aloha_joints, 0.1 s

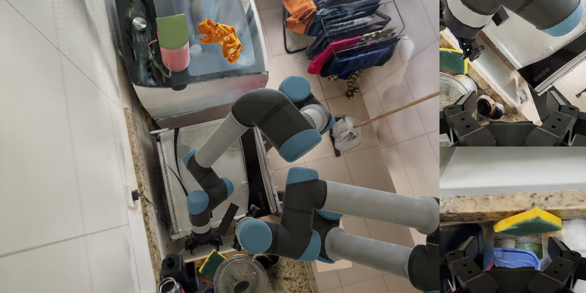R joints -155 -55 105 -169 -53 130, 495 309 91, 9 70 -71, -99 11 -3, 85. L joints -204 -116 115 -89 -90 17, 335 226 313, 0 0 -100, -66 -75 0, 85. Camera 396 131 1273, -5 -19 -98, -97 23 0
[-3.566, -2.019, 2.009, -1.560, -1.571, 0.300, 1.00, -2.711, -0.963, 1.839, -2.941, -0.933, 2.264, 1.00]

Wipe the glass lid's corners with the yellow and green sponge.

[-3.566, -2.019, 2.009, -1.560, -1.571, 0.300, 1.00, -2.692, -0.935, 1.833, -2.965, -0.912, 2.304, 1.00]
